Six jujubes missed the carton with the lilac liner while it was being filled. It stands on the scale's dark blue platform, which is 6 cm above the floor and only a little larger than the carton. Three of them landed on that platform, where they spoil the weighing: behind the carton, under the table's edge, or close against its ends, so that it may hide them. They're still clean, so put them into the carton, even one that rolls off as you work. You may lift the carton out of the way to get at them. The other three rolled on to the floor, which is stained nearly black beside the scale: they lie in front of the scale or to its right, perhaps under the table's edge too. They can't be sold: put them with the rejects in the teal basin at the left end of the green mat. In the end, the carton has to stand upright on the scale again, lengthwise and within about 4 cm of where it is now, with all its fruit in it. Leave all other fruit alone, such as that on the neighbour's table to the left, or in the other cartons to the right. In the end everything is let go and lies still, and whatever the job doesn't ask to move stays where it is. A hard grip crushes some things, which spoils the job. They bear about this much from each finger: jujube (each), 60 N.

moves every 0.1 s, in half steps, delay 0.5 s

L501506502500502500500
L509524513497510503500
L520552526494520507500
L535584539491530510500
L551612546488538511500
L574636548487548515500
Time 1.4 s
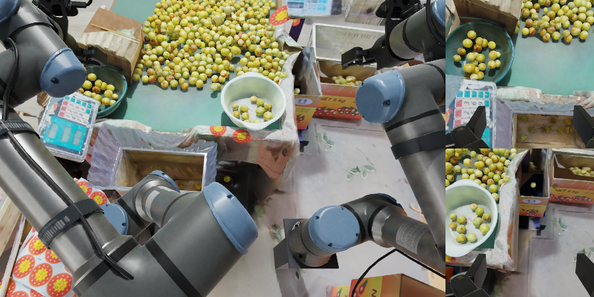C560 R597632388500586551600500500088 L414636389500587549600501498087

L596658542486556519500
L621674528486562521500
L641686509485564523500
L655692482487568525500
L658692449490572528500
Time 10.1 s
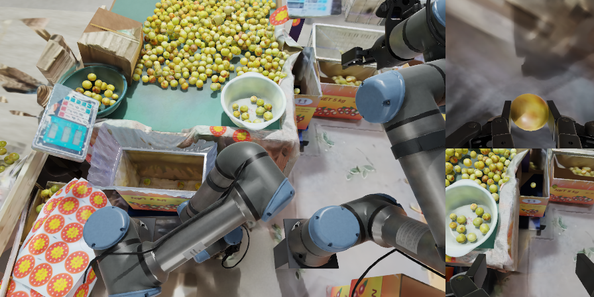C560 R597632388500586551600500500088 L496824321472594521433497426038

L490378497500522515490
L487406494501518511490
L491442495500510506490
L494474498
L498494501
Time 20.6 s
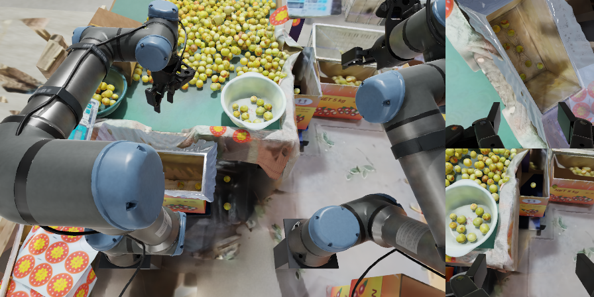C560 R597632388500586551600500500088 L456684393487597481448477418061

L630684402470506489500
L630698342462504493500
L618706282457504498500
L600676302461504499500
L555622322470502504500
L528576371480502505500
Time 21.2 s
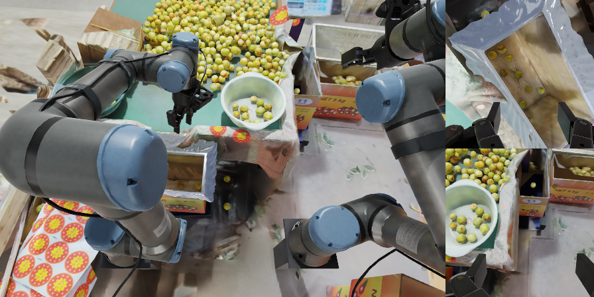C560 R597632388500586551600500500088 L474710382491594468444469423061

L521564390482502505500
L503514474
L500500500
hold
hold
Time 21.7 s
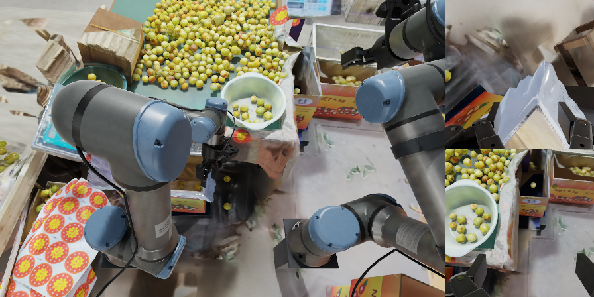C560 R597632388500586551600500500088 L494745343490583445442450435061

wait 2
L501510504503500503500
L507536521509502511500
L515576542521506523500
L529614560532508532500
L540648570544510535500
L555670570554508536500
L564686562562506532500
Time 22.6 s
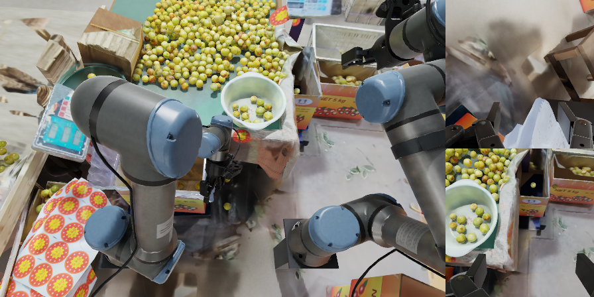C560 R597632388500586551600500500088 L496751335488580442443446438061

L568690544568504525500
L565684527568502517500
L557666510564500510500
L546640499555500503500
L532608490544500500500
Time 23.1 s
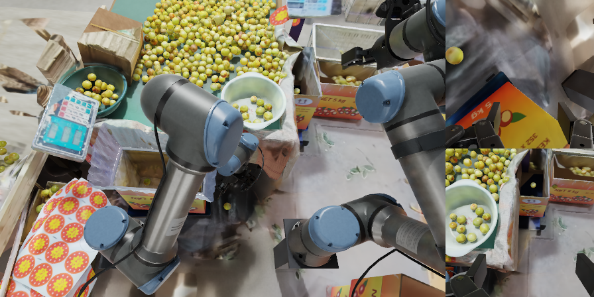C560 R597632388500586551600500500088 L505781349464588470452455425061

L517566490527500499500
L507528496511500499500
L502506499
hold
hold
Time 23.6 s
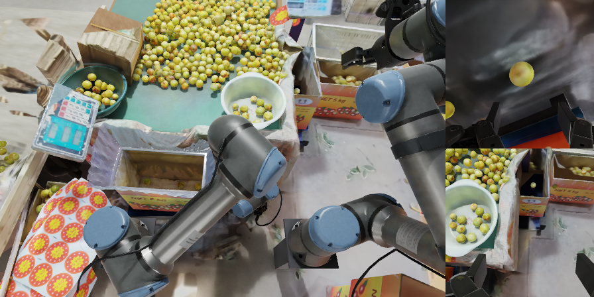C560 R597632388500586551600500500088 L518819354455588515455492411061

hold
L493510502
L486520504
L484522506
L485522508
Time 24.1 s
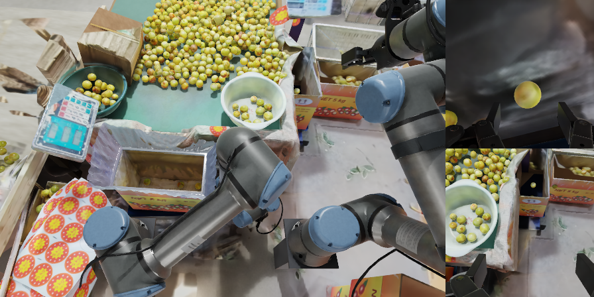C560 R597632388500586551600500500088 L520825353455586522455499411061

L488522507
L488524507
L490520506
L490518507
L492516506
L492514506
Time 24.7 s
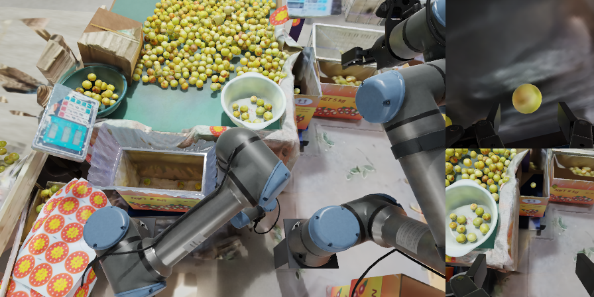C560 R597632388500586551600500500088 L517829354455587522454499411061

L495514505
L493512504
L495508503
L498504501500500500460
L499502502500500500460
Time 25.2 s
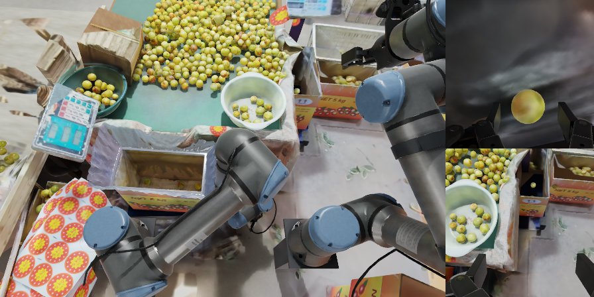C560 R597632388500586551600500500088 L515833355455587522454499411061

L499500502500500500460
L499500502500500500460
L500500500500500500466
L500500500500500500466
L500500500500500500466
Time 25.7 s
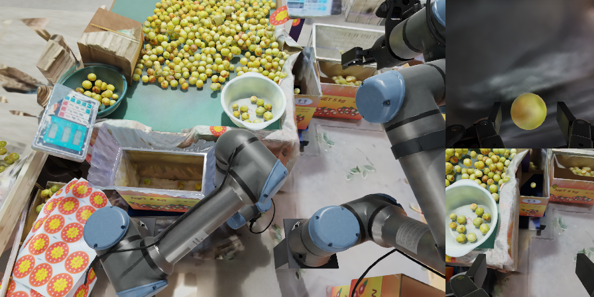C560 R597632388500586551600500500088 L514835356455587522454499411051

hold
hold
hold
hold
L502488499
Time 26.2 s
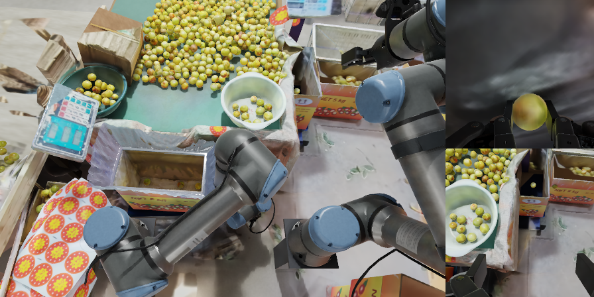C560 R597632388500586551600500500088 L514835356455587522454499411034

L505476497
L507466496
L509474496
L507486498
L504496499
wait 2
L501492502
L502470507491502502490
L504436516480504503490
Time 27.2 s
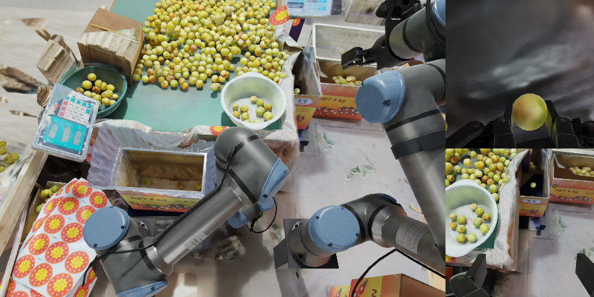C560 R597632388500586551600500500088 L515831356455586522455499411034

L502402521470506502490
L498374522463508500490
L489350518457508498490
L479332509454510495490
L470322498453510491490
L461320485452510486490
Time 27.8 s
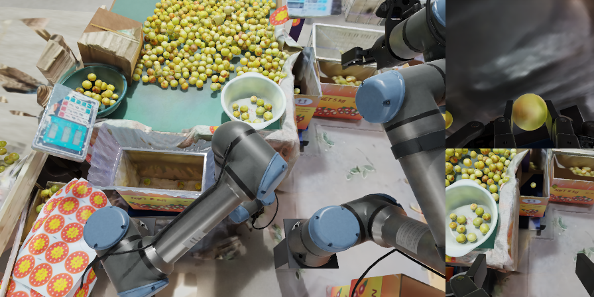C560 R597632388500586551600500500088 L515823357454587516453492412034

L456324473455508483490
L455336462460506480490
L458356457466506480490
L464382459472504482490
L472412465479504486490
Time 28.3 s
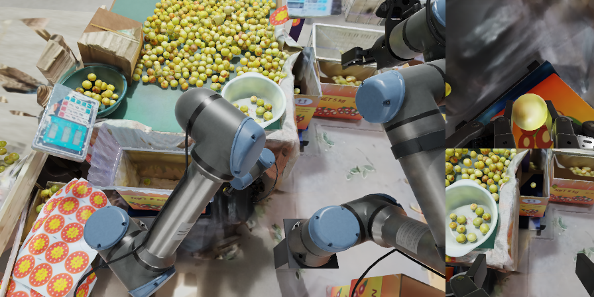C560 R597632388500586551600500500088 L511787359458590488446464424034

L482446476486502490490
L493478490493500496490
L497496497
hold
hold
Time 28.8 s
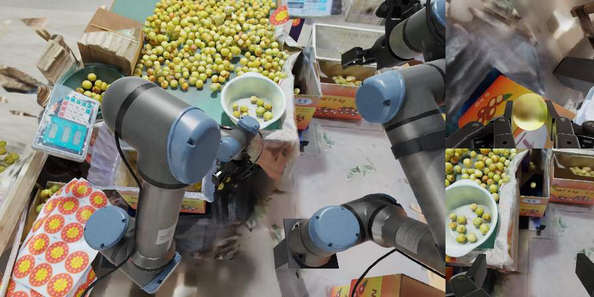C560 R597632388500586551600500500088 L502754350470588464437453439034

hold
L498476530505494497490
L486410608520478489490
L452318698538456482490
L456352654531464486490
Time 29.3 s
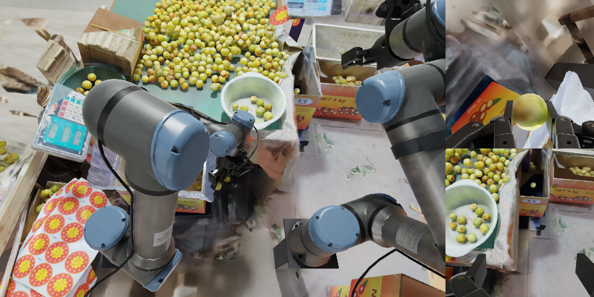C560 R597632388500586551600500500088 L501749348472587460435452441034

L418314656537458488490
L380278645543452487490
L391302627538458490490
L398338573531466494490
L426388539520476497490
L438404534518480497490
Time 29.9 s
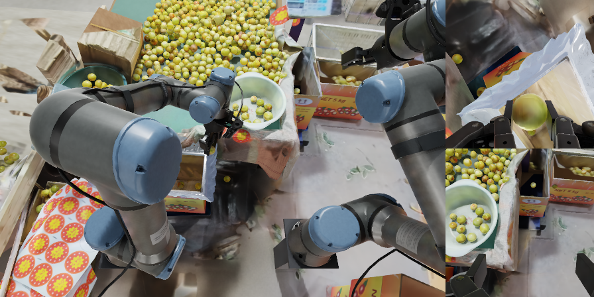C560 R597632388500586551600500500088 L494723375487595472447470421034

L488478507
hold
hold
hold
L486504519500496500490
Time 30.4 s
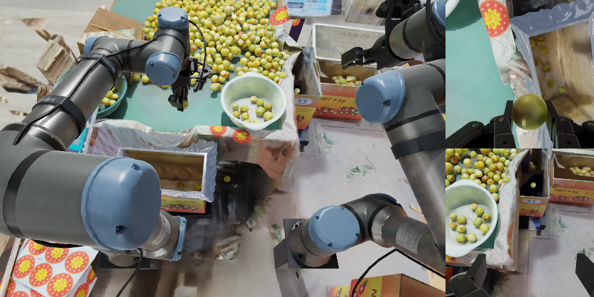C560 R597632388500586551600500500088 L471684397498600496471496404034

L447514570500486500490
L385534636498470499490
L314558686495454496490
L248586701493444494490
L320562628497462497490
L293578605497462497490
L255596593497458495490
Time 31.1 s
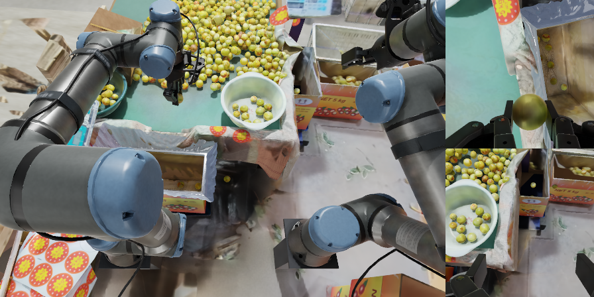C560 R597632388500586551600500500088 L464684405499600497478496403034

L280586579497464495490
L306582545499470498490
L324576527499472498490
L319578521499472498490
L422536505499488498490
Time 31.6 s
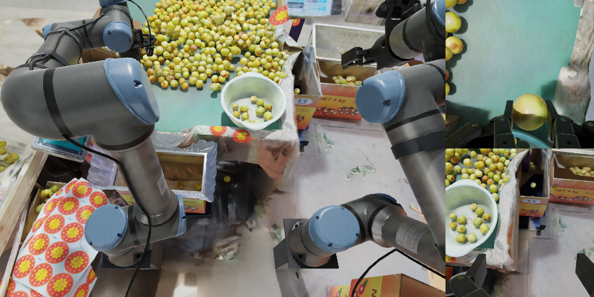C560 R597632388500586551600500500088 L418700439503600494512493401034

L480510498
hold
hold
hold
hold
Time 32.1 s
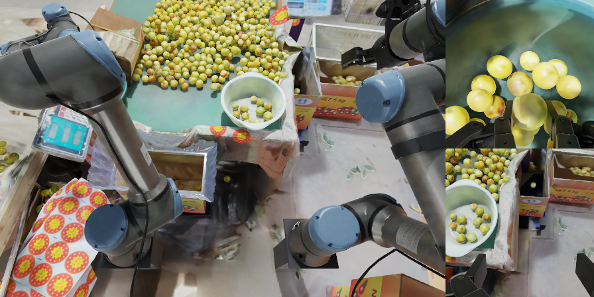C560 R597632388500586551600500500088 L374719449508599494535491407034

L500514500
L500524500
L500532500
L501530498
L499528498
L499524498
L498518499
L500510500500500500514
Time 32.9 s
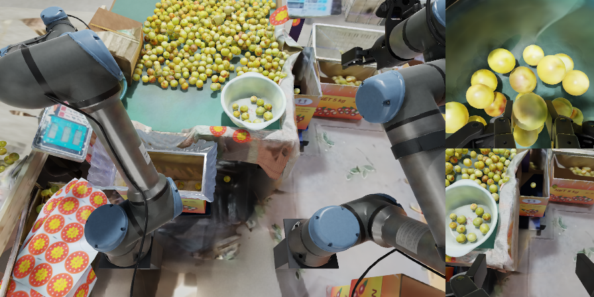C560 R597632388500586551600500500088 L373722448508599493535491407034

L500504500500500500510
L500502500500500500510
hold
hold
hold
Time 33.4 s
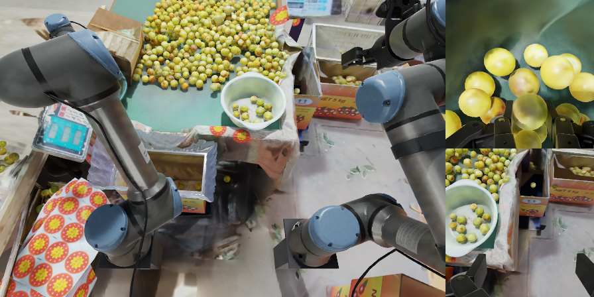C560 R597632388500586551600500500088 L373727448508599493535491407034

hold
hold
hold
hold
hold
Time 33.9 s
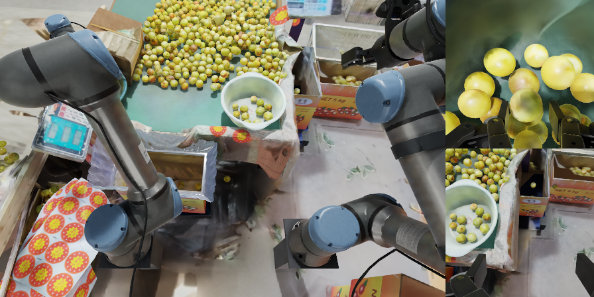C560 R597632388500586551600500500088 L373728448508599493535491407044

L500488500
L500476500
L500464500
L499466502
L500466500500500500517
L500468500500500500517
L500476500500500500515
L499488502
L499494502
L499496502
hold
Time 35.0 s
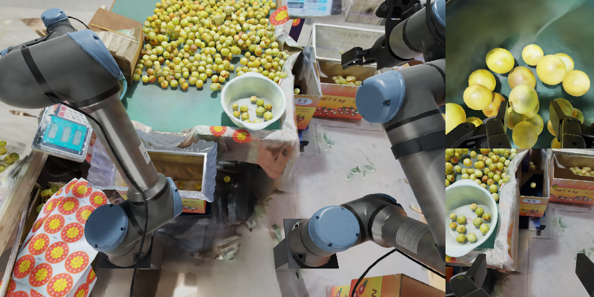C560 R597632388500586551600500500088 L373722448508599493535490407052

hold
L529488494500504500500
L608462472496516501500
L710428433489534501500
L790404379483550501500
L700434405487536501500
L704436367487538502500
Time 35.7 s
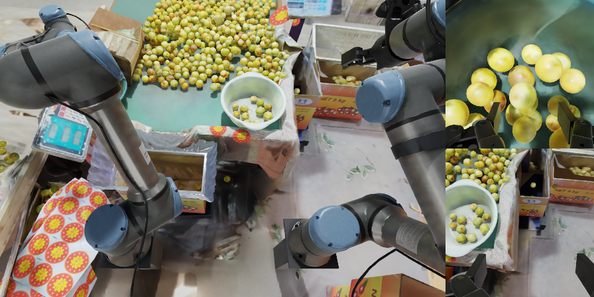C560 R597632388500586551600500500088 L373719448508599493535490407061

L717438314484546506500
L688444335488542505500
L645460327488540505500
L622470312488540507500
L633468274485548508500
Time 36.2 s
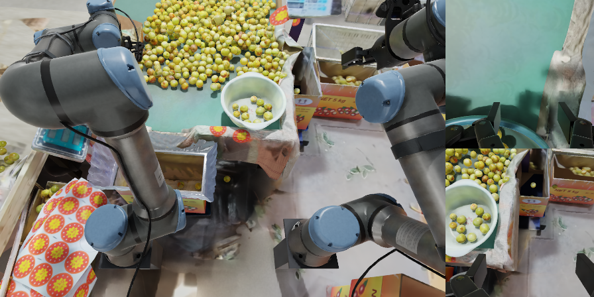C560 R597632388500586551600500500088 L417705430505598483511482402061

L569484353492530506500
L527494435495514503500
L504498485
hold
hold
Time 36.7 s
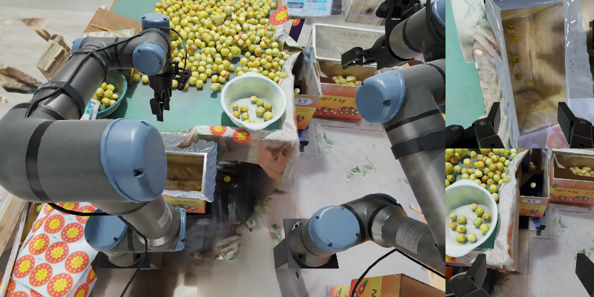C560 R597632388500586551600500500088 L457694387492596472478471407061

hold
L508512500500502500500
L532546503497512503500
L568592503492526506500
L602640492489540509500
